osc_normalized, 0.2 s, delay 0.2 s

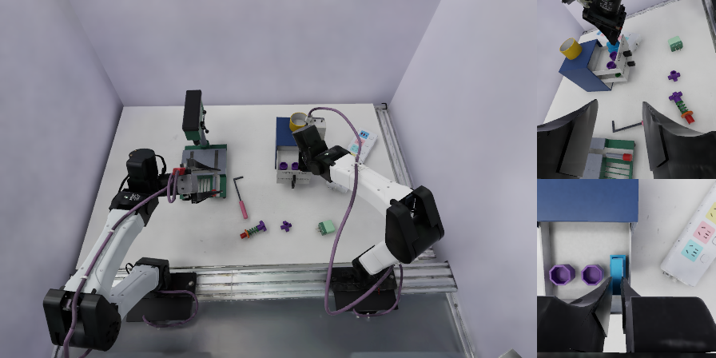R 351 -154 153, 71 -3 -71, -5 -100 0, 12. L 225 120 257, 18 -97 -14, -90 -11 -41, 55. Camera -184 -2 954, 51 -2 -86, -3 -100 1

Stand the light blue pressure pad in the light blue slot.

[-0.001, 0.001, -0.006, 0.000, 0.000, 0.000, 1.00, 0.000, 0.000, 0.000, 0.000, 0.000, 0.000, -0.29]
